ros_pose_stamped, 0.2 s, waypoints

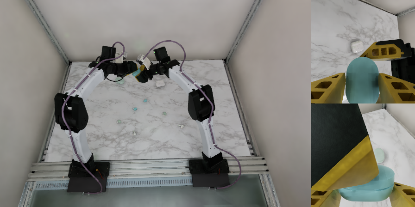R 481 57 181, 18 84 -51, 96 -27 -10, 58. L 489 78 203, 44 -66 -61, -14 -72 68, 39. Camera -147 -17 938, 50 -2 -87, -3 -100 1
right_pose: {position: {x: 0.4807, y: 0.0571, z: 0.1807}, orientation: {x: -0.708, y: -0.505, z: -0.364, w: 0.333}}
right_gripper: {position: 0.0580}
left_pose: {position: {x: 0.4895, y: 0.0781, z: 0.2033}, orientation: {x: 0.898, y: 0.022, z: 0.235, w: 0.372}}
left_gripper: {position: 0.0390}

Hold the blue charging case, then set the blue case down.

right_pose: {position: {x: 0.4827, y: 0.0573, z: 0.1822}, orientation: {x: -0.678, y: -0.477, z: -0.424, w: 0.364}}
right_gripper: {position: 0.0170}
left_pose: {position: {x: 0.4954, y: 0.0838, z: 0.2085}, orientation: {x: 0.867, y: 0.050, z: 0.214, w: 0.447}}
left_gripper: {position: 0.0341}
